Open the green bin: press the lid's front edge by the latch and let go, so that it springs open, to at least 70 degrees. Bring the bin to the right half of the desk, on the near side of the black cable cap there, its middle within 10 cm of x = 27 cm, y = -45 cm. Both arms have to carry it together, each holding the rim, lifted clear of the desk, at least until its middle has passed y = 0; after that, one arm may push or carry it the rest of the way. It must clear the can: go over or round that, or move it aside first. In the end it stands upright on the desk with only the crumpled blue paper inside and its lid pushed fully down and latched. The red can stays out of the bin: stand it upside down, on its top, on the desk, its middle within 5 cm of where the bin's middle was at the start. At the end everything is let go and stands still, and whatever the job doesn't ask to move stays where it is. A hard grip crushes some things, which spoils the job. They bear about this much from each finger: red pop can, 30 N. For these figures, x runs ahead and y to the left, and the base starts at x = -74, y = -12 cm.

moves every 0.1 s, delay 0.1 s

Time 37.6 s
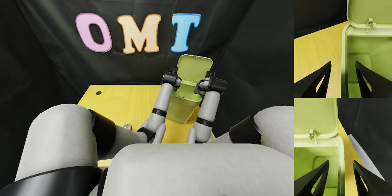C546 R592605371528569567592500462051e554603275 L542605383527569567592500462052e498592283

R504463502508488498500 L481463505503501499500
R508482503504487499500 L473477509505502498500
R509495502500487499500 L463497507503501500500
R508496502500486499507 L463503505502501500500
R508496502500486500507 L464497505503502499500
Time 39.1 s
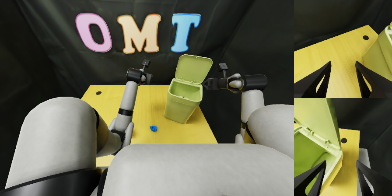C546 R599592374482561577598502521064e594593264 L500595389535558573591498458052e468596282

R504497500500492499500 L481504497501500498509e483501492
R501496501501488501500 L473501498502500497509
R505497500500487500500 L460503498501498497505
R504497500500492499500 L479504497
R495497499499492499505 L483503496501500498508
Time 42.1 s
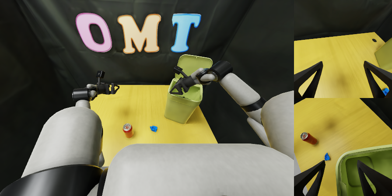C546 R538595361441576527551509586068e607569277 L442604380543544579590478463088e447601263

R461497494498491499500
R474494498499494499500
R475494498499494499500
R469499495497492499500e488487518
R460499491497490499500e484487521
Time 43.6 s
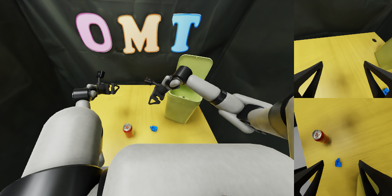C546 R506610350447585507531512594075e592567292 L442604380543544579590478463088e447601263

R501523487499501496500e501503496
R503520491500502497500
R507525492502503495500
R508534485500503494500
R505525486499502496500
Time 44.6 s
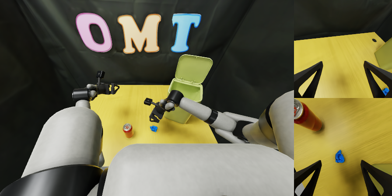C546 R511638338462592512541505591084e591579284 L442604380543544579590478463088e447601263

R503516494501501497500e499500499
R502514494500501497500
R501510496501501498500
R500510495501501498500
R499508495
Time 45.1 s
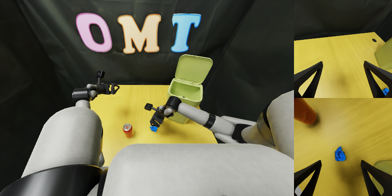C546 R513646336468594514544502590084e590581282 L442604380543544579590478463088e447601263

R499504497
R500503498500500499500
R500505498
R499506497500501499500
R499506497
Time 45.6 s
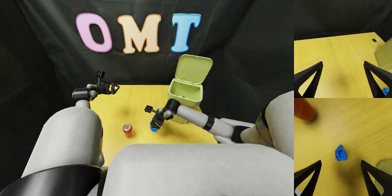C546 R514649334470594514545501589084e589582281 L442604380543544579590478463088e447601263

R498502498e500496503
Re501494504
R499497501
R499497503
R499497502
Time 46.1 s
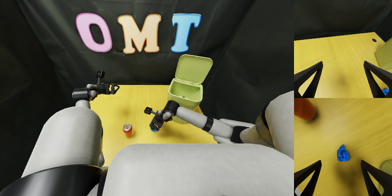C546 R513651333470594513545502589084e589583281 L442604380543544579590478463088e447601263

R499497502
R499498502
R500498501
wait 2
R500514502
R501529502
R504540499
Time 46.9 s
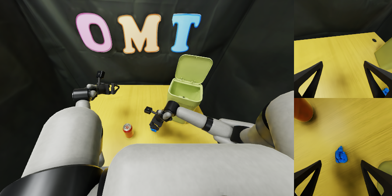C546 R514653335470594516546499589084e589583281 L442604380543544579590478463088e447601263

R497525494
R495521495
R494524497
R497521497
R497515493
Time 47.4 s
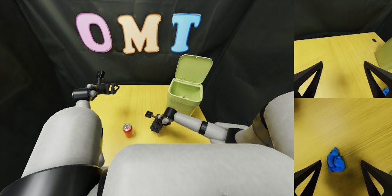C546 R515667336471594516546499589084e586585281 L442604380543544579590478463088e447601263

R496506495499499500460
R495501497499499501460
R497500496499499500460
R498500497499499500460
R498501496499500500466
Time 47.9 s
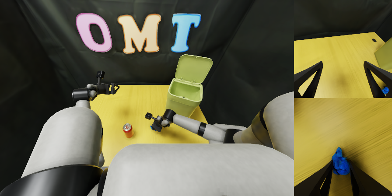C546 R514670335471594516546499589027e585586280 L442604380543544579590478463088e447601263

R498501496499500500481
R499500498499500500485
R499500498500500500486
R500500498500500500486
R502476500500498501490
R505452502
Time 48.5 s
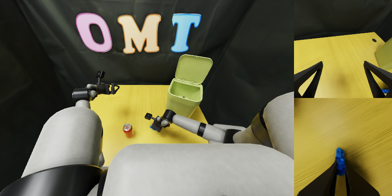C546 R513669334470594515545500589015e585585280 L442604380543544579590478463088e447601263

R510438509501495503490
R518440514502493503490
R524442514501493502490
R523442513501493502490
R520440513502493503490
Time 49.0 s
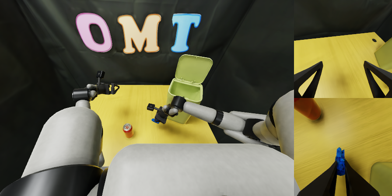C546 R516641336463592510534503594015e597571283 L442604380543544579590478463088e447601263

R520440514502493503490
R518440513502493504490
R518439513503493504490
R522445514502495502490
R525450515501497500490
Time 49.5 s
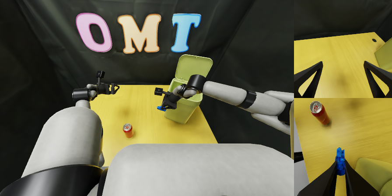C546 R524613341456589506521504598015e607550283 L442604380543544579590478463088e447601263

R531459518500500497490
R536466521500503495490
R538478522499506493490
R537486522499507492490
R535490520499507492490
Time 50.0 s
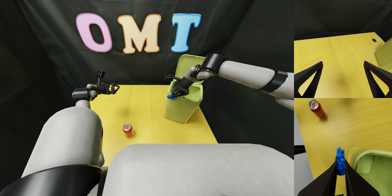C546 R539597349462592505523504597015e610536282 L442604380543544579590478463088e447601263

R521492513500504495490
R521494511500505495490
R527496513498506493490
R534494519499508492490
R522493514500505495490
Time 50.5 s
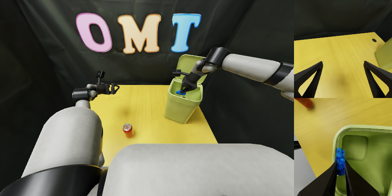C546 R554595357474596507534503594015e609531282 L442604380543544579590478463088e447601263

R516494510499504496490
R515497509499504496490
R516496510500504496490
R512495507499503497490
R509496506499502497490
